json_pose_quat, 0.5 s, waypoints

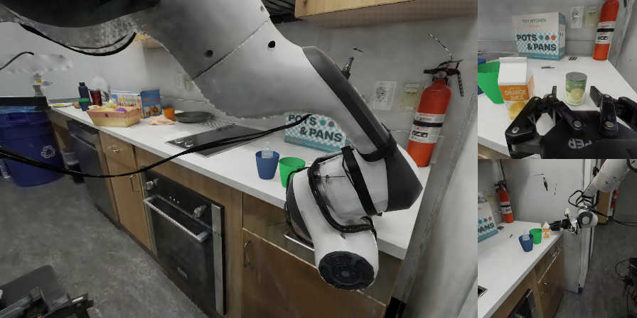R 761 -249 238, 96 27 -13, 27 -96 -1, 64. Camera 162 -385 537, 71 61 -37, 65 -76 0
{"arm": {"position": [0.761, -0.249, 0.238], "rotation": [0.093, -0.744, -0.100, -0.655], "gripper": 0.064}}

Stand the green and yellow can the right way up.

{"arm": {"position": [0.791, -0.249, 0.226], "rotation": [0.084, -0.743, -0.093, -0.658]}}
